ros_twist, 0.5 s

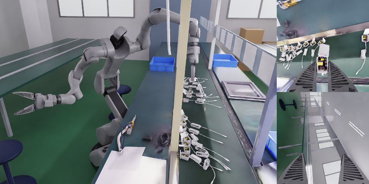R 46 -789 266, 0 -98 18, -13 18 98, 119. L 491 339 311, 23 -15 -96, -50 83 -24, 35. Base. Head 32 44. Camera 1406 -887 822, -73 56 -39, 61 79 0

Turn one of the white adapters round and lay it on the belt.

right_twist: {linear: {x: 0.000, y: 0.000, z: 0.000}, angular: {x: 0.00, y: 0.00, z: 0.00}}
right_gripper: {position: 0.119}
left_twist: {linear: {x: -0.003, y: -0.008, z: 0.013}, angular: {x: 0.10, y: -0.05, z: -0.34}}
left_gripper: {position: 0.029}
cmd_vel: {linear: {x: 0.000, y: 0.000}, angular: {z: 0.000}}
head: {pan: 0.00, tilt: 0.00}
